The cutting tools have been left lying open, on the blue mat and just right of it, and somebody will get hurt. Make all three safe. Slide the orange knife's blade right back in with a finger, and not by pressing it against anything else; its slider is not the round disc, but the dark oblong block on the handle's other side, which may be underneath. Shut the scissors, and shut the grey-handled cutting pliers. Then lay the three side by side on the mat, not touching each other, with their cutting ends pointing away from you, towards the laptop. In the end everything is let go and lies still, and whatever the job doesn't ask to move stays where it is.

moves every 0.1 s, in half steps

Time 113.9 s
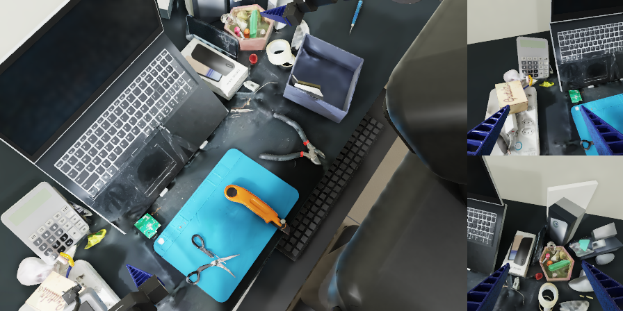C570 R523681403424557529534498594104e633656360 L452686260449559562578500563103e535657176

R495512472506492488460
R489524447514486478460
R486518449510486483463
R487518448510484483483
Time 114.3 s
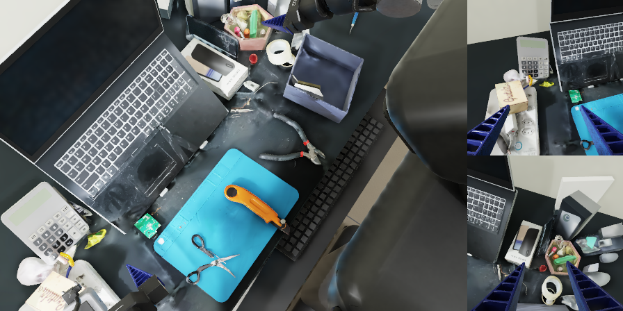C570 R522686395429565527526487596057e631655362 L452686260449559562578500563103e535657176

R489524444514482478493
R488518449510484483500
R490518451507484483500
R491524443511482477500
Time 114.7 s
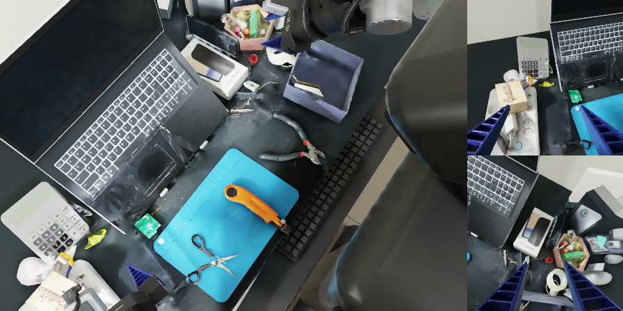C570 R521691384436573525512477597054e625655365 L452686260449559562578500563103e535657176

R491516450508484484500
R492518447508482484500
R492524440509480479500
R491520445507482483500
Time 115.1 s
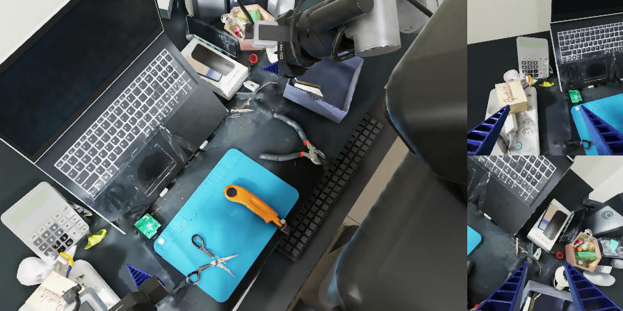C570 R520695374443579522498471596054e617656368 L452686260449559562578500563103e535657176

R493518449507480485500
R496524439508478480500
R493518449506482484500
R492518447506480484500e449492514
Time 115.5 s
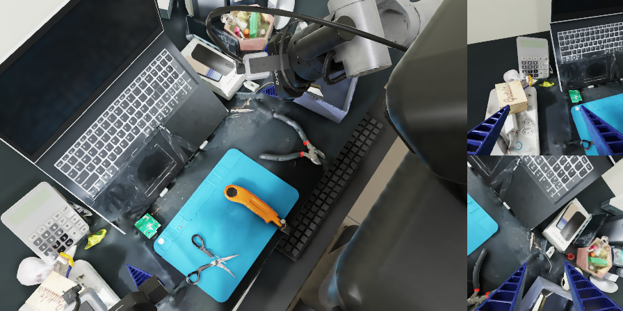C570 R519699362451585518479468593054e607657369 L452686260449559562578500563103e535657176

R497524441508478480500e440488516
R497520451506480484500
R496520449504480485500
R499524440505476479500
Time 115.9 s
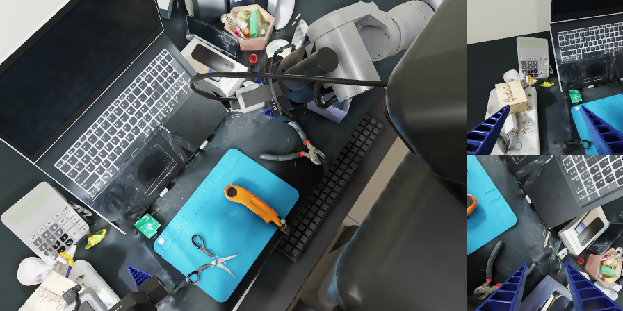C570 R519704351460591515462468587054e596656370 L452686260449559562578500563103e535657176

R499520447503480483500e444482508
R498520450502480486500e445472512
R499524447504476482500
R498520450504480485500
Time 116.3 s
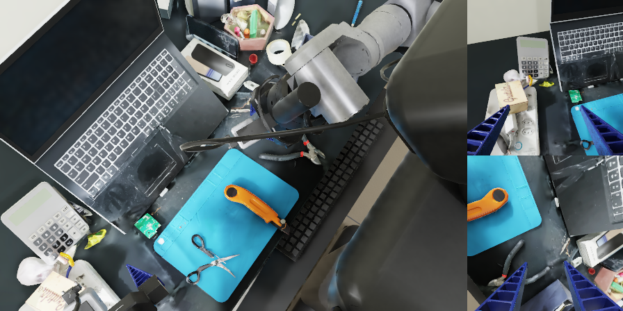C570 R519709340469595511445473579054e584654370 L452686260449559562578500563103e535657176

R498520450502480486500e444482493
R502526440502474482500e435476492
R498518452502478486500
R498520450500480486500
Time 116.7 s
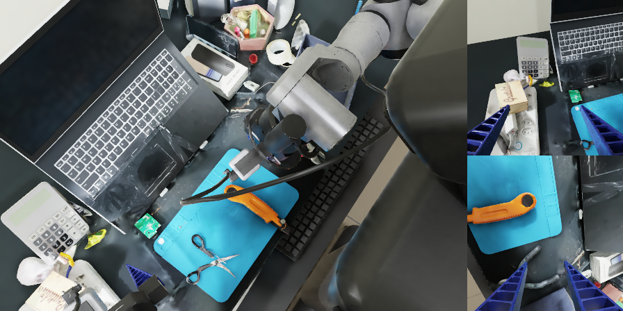C570 R519713329478597508431479569054e574652367 L452686260449559562578500563103e535657176

R502524440500476483500e441482478
R501520450500480486500e444472486
R499520454501478487500
R501524443498474484500
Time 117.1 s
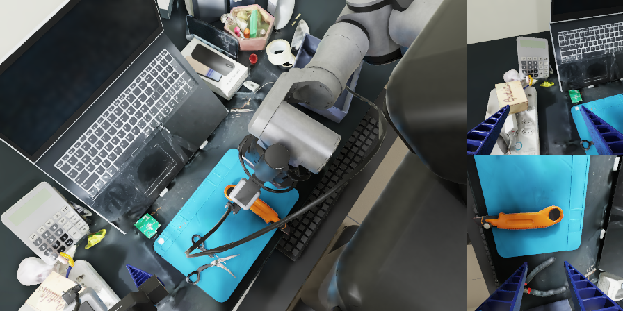C570 R520718317489599504418489557054e564649362 L452686260449559562578500563103e535657176

R502520447498478487500e451480473
R500518458497484490500e456472482
R498516467500484490500
R500514468499486491500
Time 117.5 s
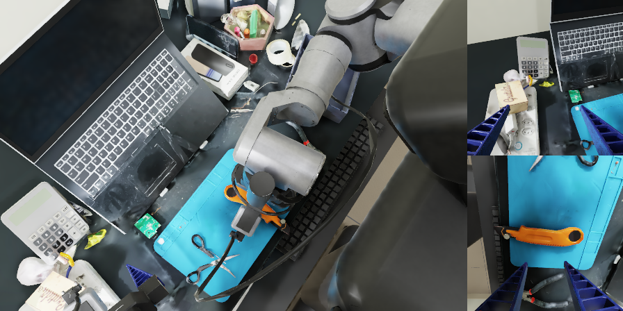C570 R520721308497600501411497546054e556646357 L452686260449559562578500563103e535657176

R500510473498488494500
R499508478498490494500e475478489
R500506483499494496500e475472493
R494502499503460500500
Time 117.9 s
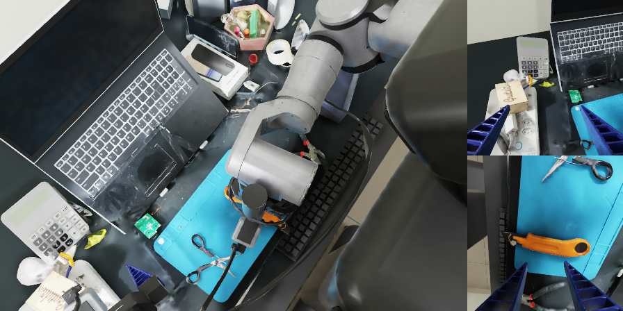C570 R520723304500600500406500535054e552643355 L452686260449559562578500563103e535657176

R499502498500422500500
R501500502500412500500
R501500504501414502500
R500500503501414502500
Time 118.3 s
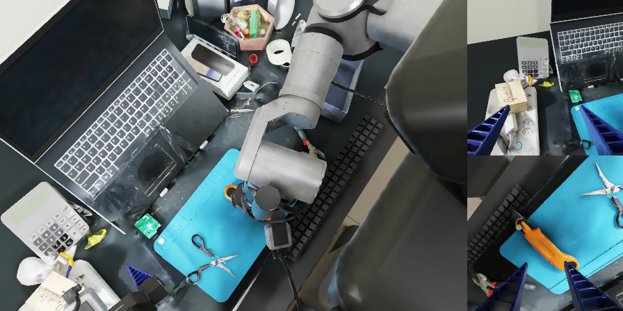C570 R520723303500600500404500472054e550638356 L452686260449559562578500563103e535657176

R500500503500412500500
R500498503500412500500
R499498506501414502500
R500506503503452500500
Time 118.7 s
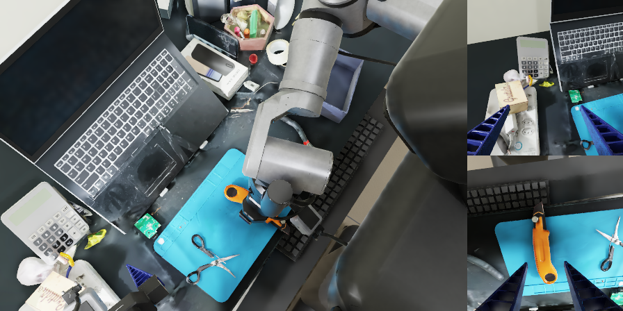C570 R521723303500600499437499422054e547628358 L452686260449559562578500563103e535657176

R493510515506488501500e474448484
R500516503e482472486
R496512505
R500514503
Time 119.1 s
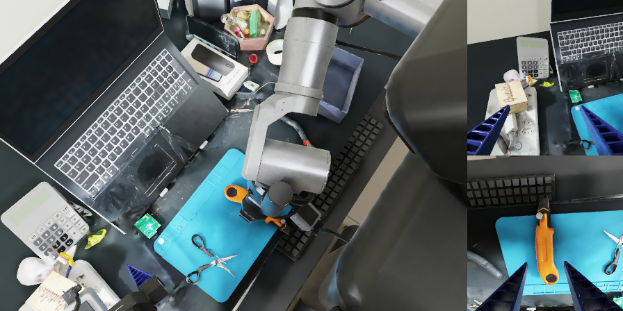C570 R520726304500600500439500421054e543622355 L452686260449559562578500563103e535657176

R498510501
R500506500e494488495
Re493486493
hold
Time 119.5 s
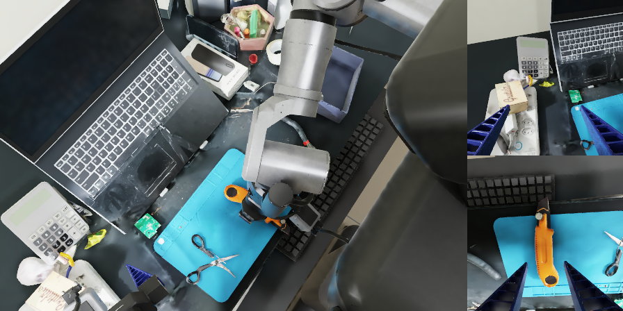C570 R520727304500600500439500421054e543622354 L452686260449559562578500563103e535657176

hold
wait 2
R503512500
R506524501500504500500
R507520503
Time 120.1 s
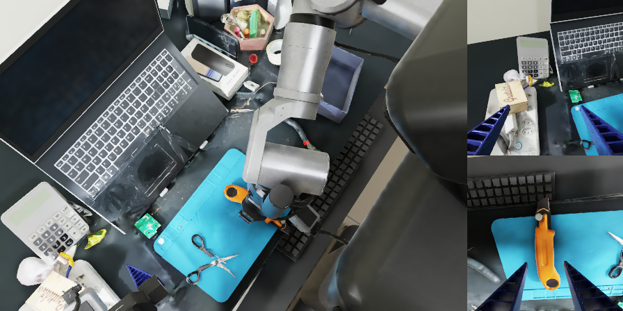C570 R521729304500600500438500421054e543623354 L452686260449559562578500563103e535657176

R504518499
R500520500
R503522500
R503518500
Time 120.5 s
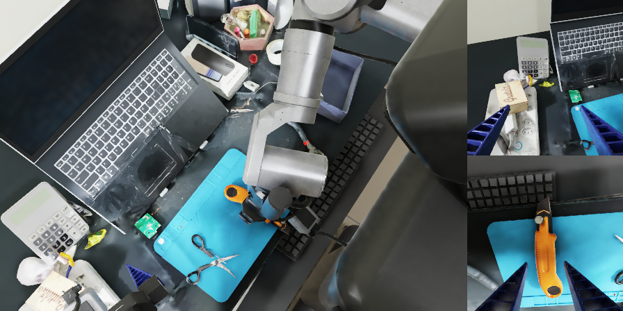C570 R521733304500600500438500422054e543625353 L452686260449559562578500563103e535657176

R502516499e495502493
R502516499e495502493
R500514503
R498512501
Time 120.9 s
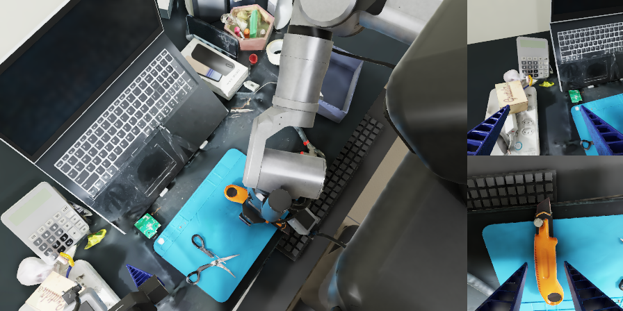C570 R521736304500600500438500422054e542626352 L452686260449559562578500563103e535657176

R502508499
R502504499
hold
hold
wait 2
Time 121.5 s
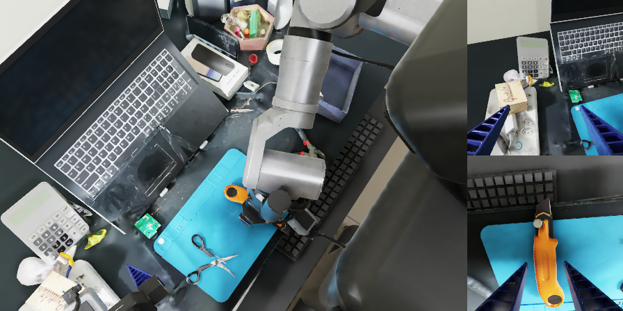C570 R521736304500600500438500422054e542627352 L452686260449559562578500563103e535657176

R503500500500498500460
R500500500500498500460
R500500500500500500461
R500500500500500500470
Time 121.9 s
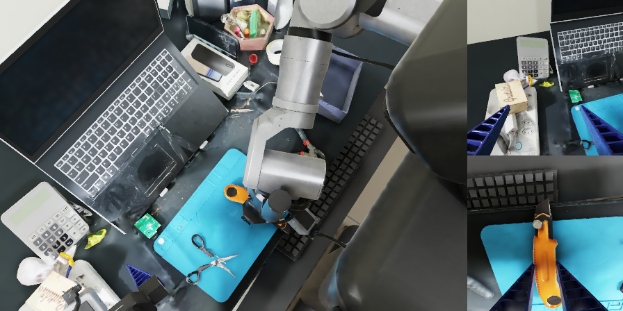C570 R521736304500600500438500421031e542627352 L452686260449559562578500563103e535657176

R500500500500500500470
R500500500500500500470
R500452500
R500404500
R490426500
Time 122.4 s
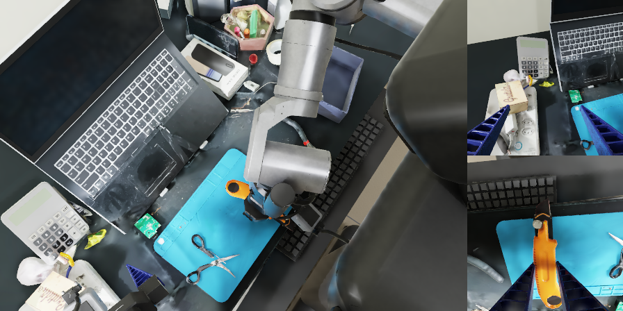C570 R521726304501600500438501421031e542620354 L452686260449559562578500563103e535657176

R494476499
hold
hold
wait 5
R500500500500542500490
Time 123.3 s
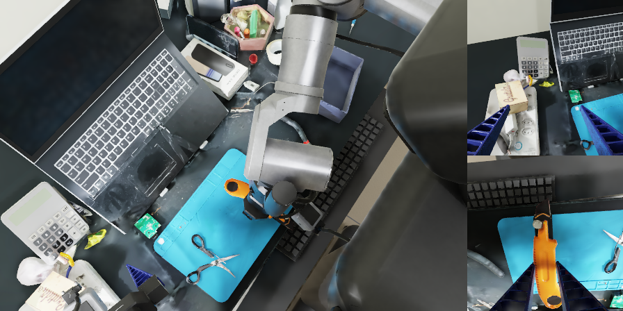C570 R521725304500600501433501426031e543619355 L452686260449559562578500563103e535657176

R500500500500582500490
R499500496498594501490
R501500494498594501490e511546502
R501502494499594498490e514548502
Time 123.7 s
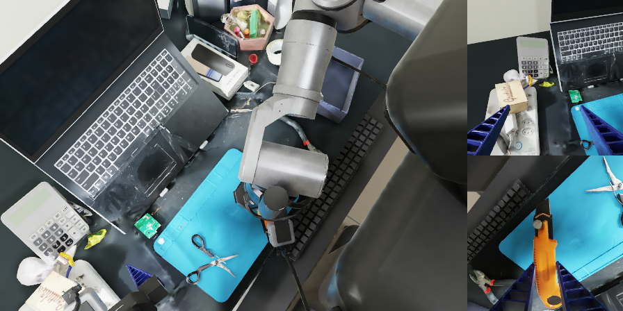C570 R521724305500600501401500486031e544625355 L452686260449559562578500563103e535657176

R501502492497594500490
R500500493498596501490
R501502494499594498490
R499502496499594498490
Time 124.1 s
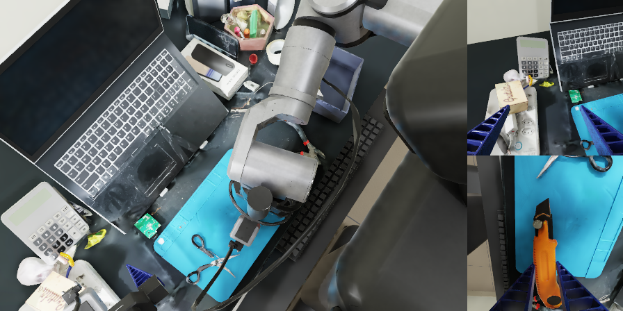C570 R521724305500600501416500555031e546631355 L452686260449559562578500563103e535657176

R499500496498594501490e518542502
R501500494498594501490e522546504
R503502493497596500490
R499502496499594498490
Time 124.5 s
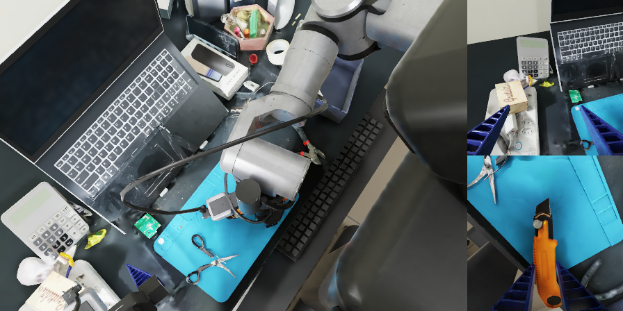C570 R521724304500600500465500594031e549638356 L452686260449559562578500563103e535657176

R499500498499594498490
R484484492485560506490
R470468485473524517490
R464458481470512519490 L508496529512504489460
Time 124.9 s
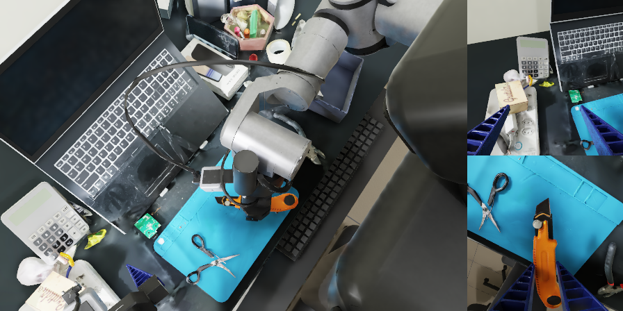C570 R517720303493599489510512599031e556641361 L452685261450559564578498563097e535657176

R466458480468512518490e548514537 L516490560522508479460
R479476488480508509490e531514520 L507492541514506485460
R482476488480508509490 L511494539514506482460
R472464485470510514490 L518492553521508475460
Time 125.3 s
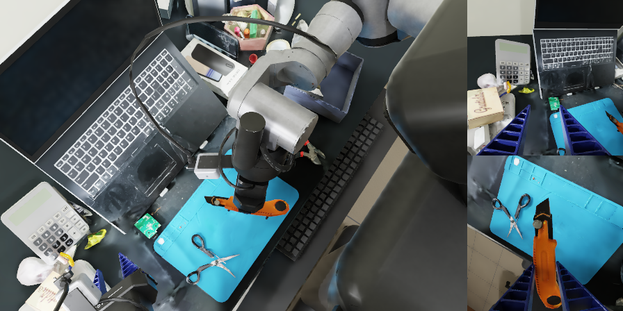C570 R512715300484596475514527595031e562642366 L455684270460557572579482558043e529659178

R467458489467512516490 L521490564523510474460
R467458489467512516490 L521490561522510472473
R471458491466512514490 L523490557521510471490
R472458495465512513490 L523490553520510469500
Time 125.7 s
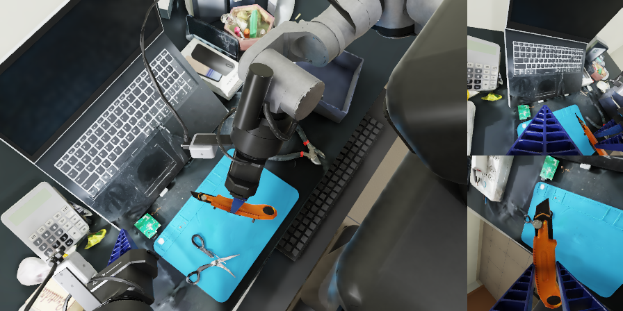C570 R505705298470583453517554583031e574644372 L461681284479549585576454546000e521662183

R474458499466512512490 L526490550518512467500
R474460501466512512490 L526490547517512468500
R475460506465510513490e550528501 L526490543517512468500
R478460511464510511490e549530497 L526490540517512468500
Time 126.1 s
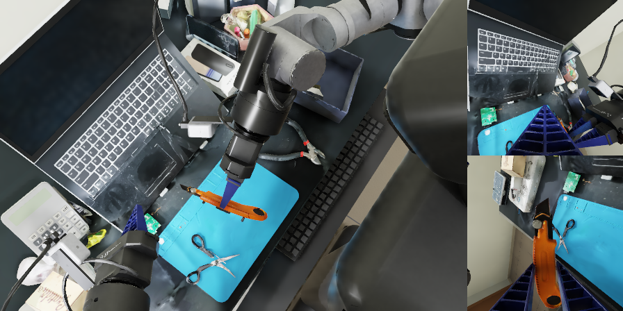C570 R500696297460565436516574565031e583648374 L467678293498540592566432532000e515664189

R480460517463512509490 L526492536514514468500
R481460521464512508490 L527490535514514468500
R483460524464510508490 L526490530513514466500
R487458526465508510490 L529490526510516466500
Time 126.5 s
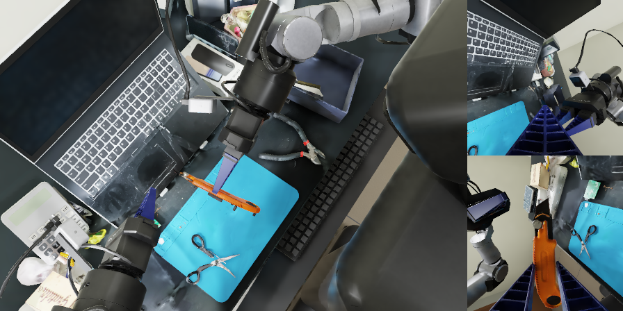C570 R497688301453546425514588546031e591652373 L472676299514531594552417519000e510666194

R490460531464508508490 L525490521508518467500
R493460535461506508490 L524490520508518467500
R495460541461506508490 L522490517508518467500
R497460544463506507490 L522490514508518467500
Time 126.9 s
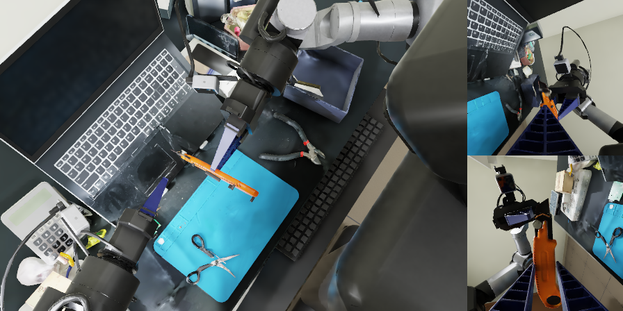C570 R497677308448519417508598517031e595659368 L478673303535517592530405507000e504667202

R502462550463504507490 L520490508506518467500
R504464551464504508490 L518490504504518468500
R502480533478504503490 L510494503502512482500
R499494513493502500490 L511496505502514482500
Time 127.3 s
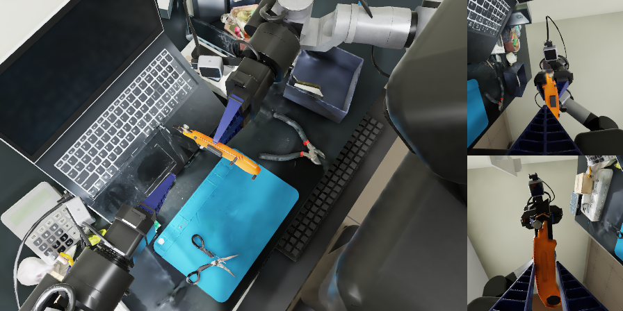C570 R498672316446501416505600498031e596662365 L482672304547507588512401502000e500667208

L515492504503520473500
L517496517501512480500
L517498524500504493500
L519498523
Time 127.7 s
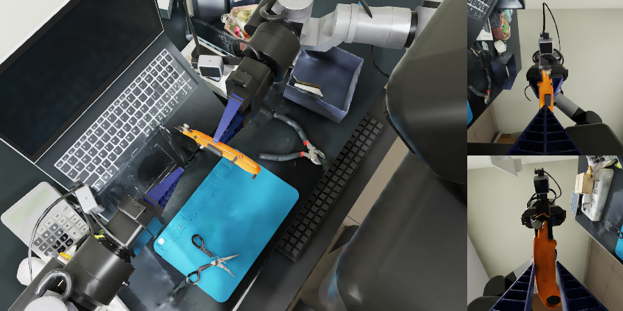C570 R498672316446500416505600497031e596662365 L485671307554501584501400500000e498667213

L516498518
L513498515
L511498512
L510500510500500497500
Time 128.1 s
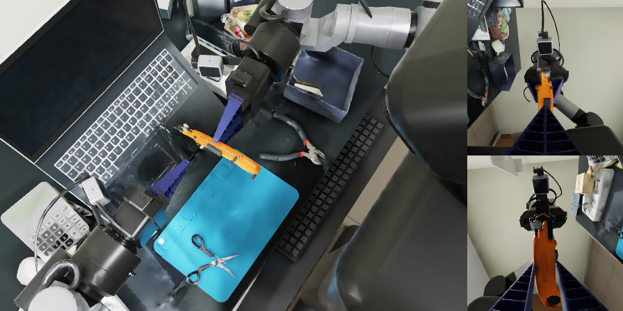C570 R497671316446500416505600497031e595662365 L487670310554500584501400500000e498668214

L509500509
L509500509
L507500510
L507500507
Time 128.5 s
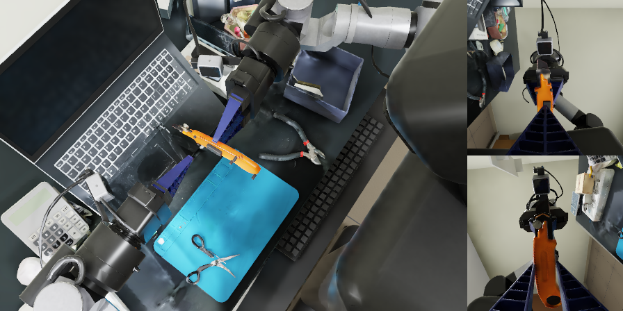C570 R497671316446500416505600497031e595662365 L488670312554500584500400500000e499669215

L505500504
hold
hold
hold
L505500504
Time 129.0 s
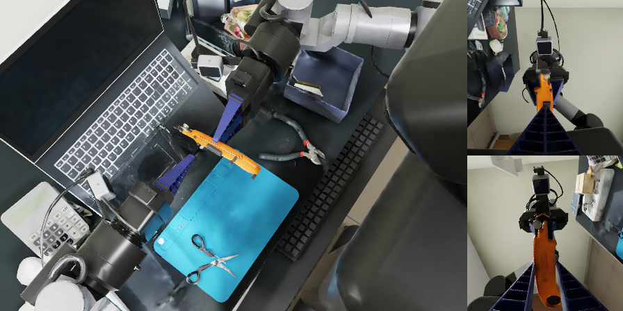C570 R497671316446500416505600497031e595662365 L489670312554500584500400500000e499669215

L507498507501502502500
L507498507
L507496507502500503500
L507496507
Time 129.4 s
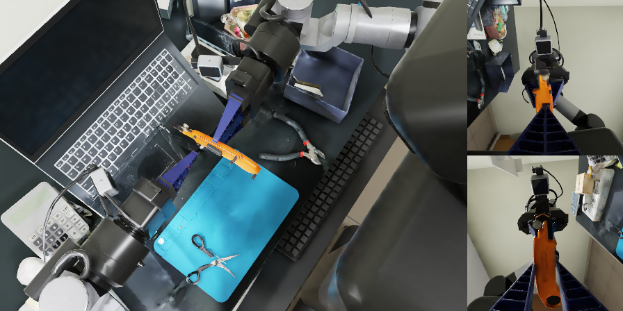C570 R497671316446500416505600497031e595662365 L490670313555500584501400499000e500669216

L509498506502500503500
L505500504
L506500505
L506500508
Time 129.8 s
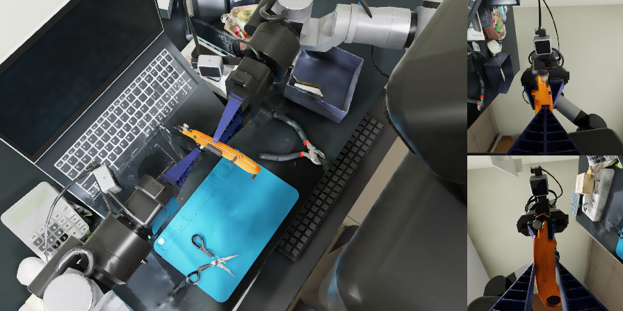C570 R497671316446500416505600497031e595662365 L492670315554500584503400498000e500670216

L507500510
L506498508
L505498507
L503498505
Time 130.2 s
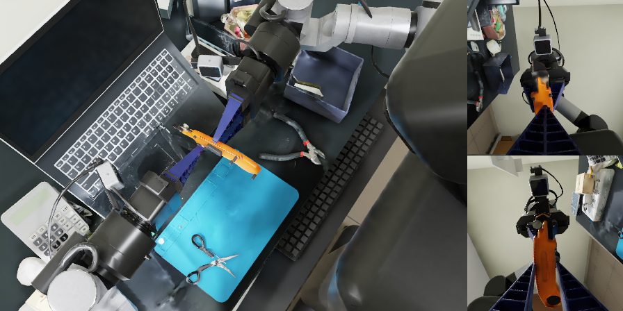C570 R497671316446500416505600497031e595662365 L493670316554500584502400498000e501670217

L505500507
L506498508
L506498508
L504498509
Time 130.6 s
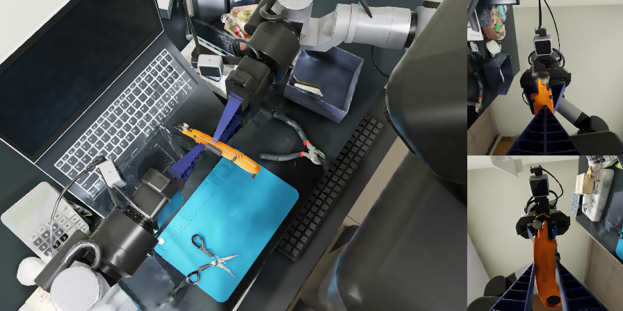C570 R497671316445500416505600497031e595662365 L493670317554500584502400498000e501670217

L507498510
L500500500
L500500500
hold
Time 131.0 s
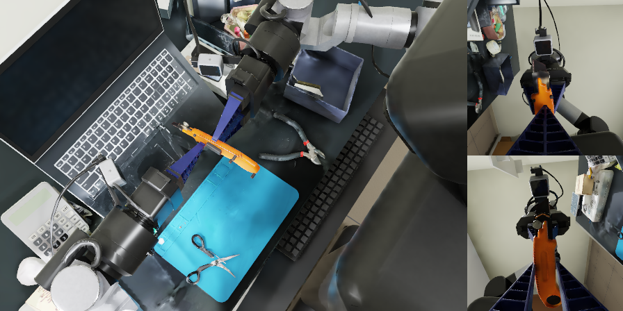C570 R497671316445500416505600497031e596662365 L493670317554500584502400498000e501671217

hold
L504498499
L508500497
L508500494
L511498495
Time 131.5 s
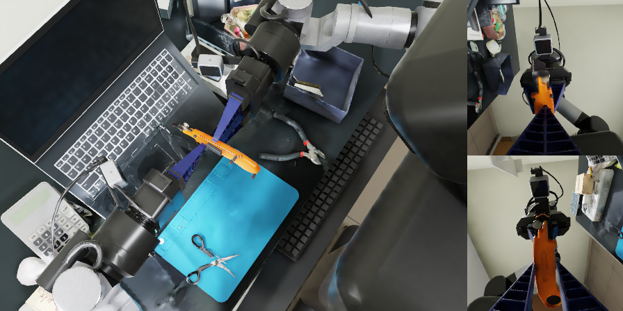C570 R497671316446500416505600497031e596662365 L494670317554500584502400498000e502671217

L513498494
L513500494
L509500496
L509500496
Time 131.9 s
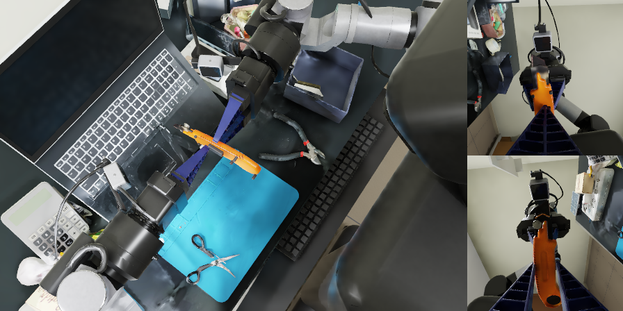C570 R498671316446500416505600497031e596662365 L495670316554500584503400498000e503671215

L511500495
L513500494
L511500495
L509500496
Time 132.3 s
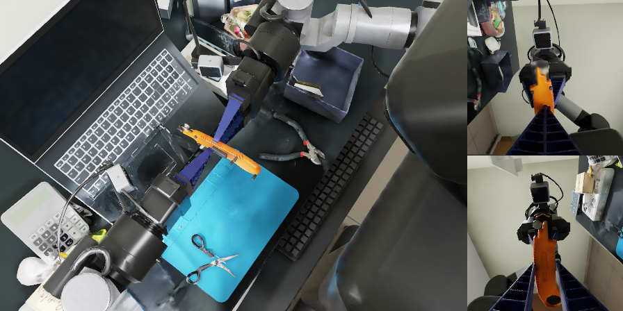C570 R498671316446500416505600497031e596662365 L497670315554500584503400498000e504672214

L509500496
L511500495
L511500495
L511500495
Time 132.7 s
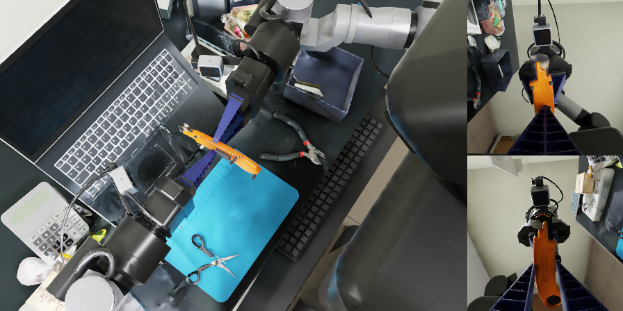C570 R498671316446500416505600497031e596662365 L498670314554500584503400498000e506672213

L511500495
L511500495
L511500495
L505500494
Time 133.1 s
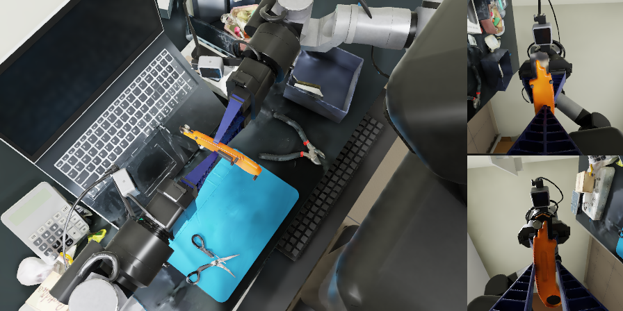C570 R498671315446500416505600497031e596662365 L499670313554500584503400498000e507672212

R497500502 L501500494
R497500502 L497500492
R498500504 L497500492
R498500504 L497500492
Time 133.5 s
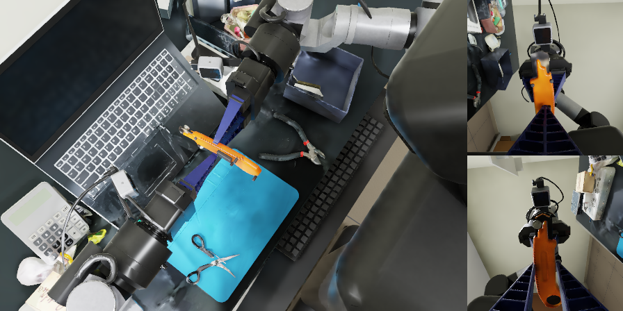C570 R498671315446500416505600497031e595662365 L498670312554500584502400498000e506672212

R498502504 L496500491
R498500504 L495500489
L492500489
L492500489
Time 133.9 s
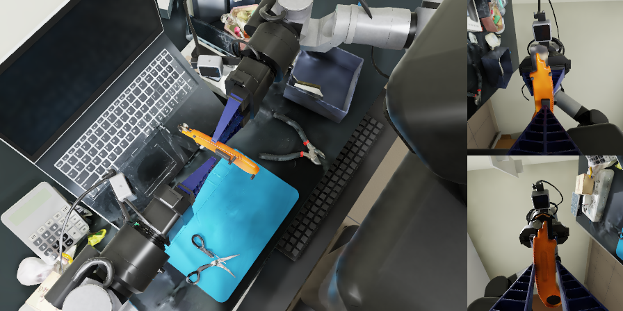C570 R497672316445500416505600497031e595662365 L498670311555500584502400498000e506672211

L490500490
L490502490
L492502489
L492500489
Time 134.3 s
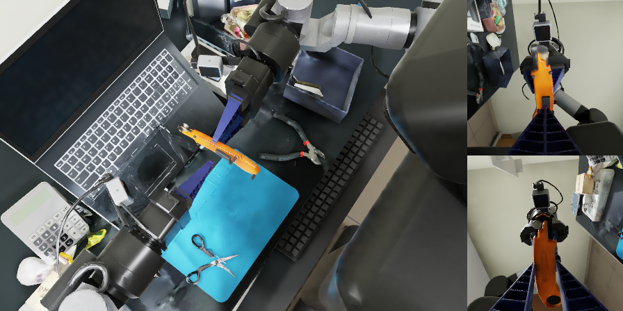C570 R497671316446500416505600497031e595662365 L497670309555500584502400498000e505671211

L492500489
L492500489
L493502490
L494502495
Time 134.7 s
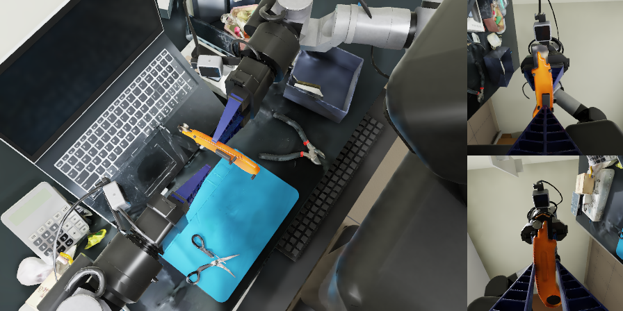C570 R497671316446500416504600497031e595662365 L496670307555500584502400498000e505671210

L496500498
hold
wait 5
R494514482510500493490 L487484478
R487528465518500487490 L473466458
